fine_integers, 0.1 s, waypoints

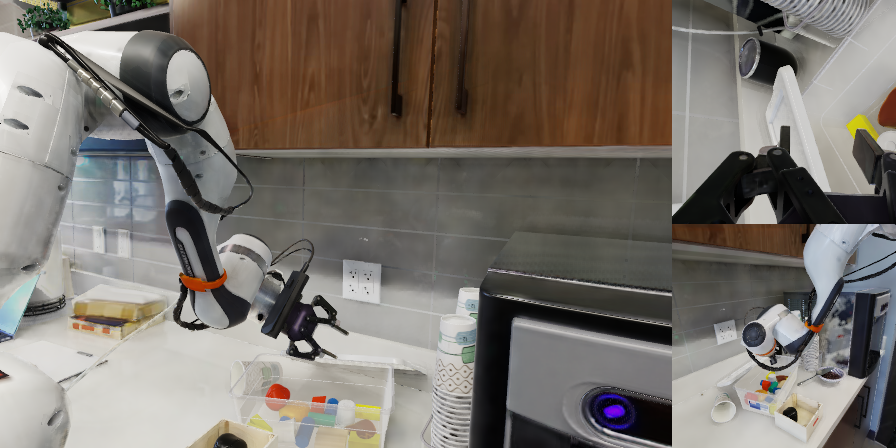R 643 26 194, 57 -64 -51, -59 12 -80, 49. Camera -70 -408 545, 84 53 -11, 53 -85 3
64340,2567,19433,-13467,22083,-14446,4881

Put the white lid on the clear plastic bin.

67190,1315,17761,-13859,19989,-16472,4917
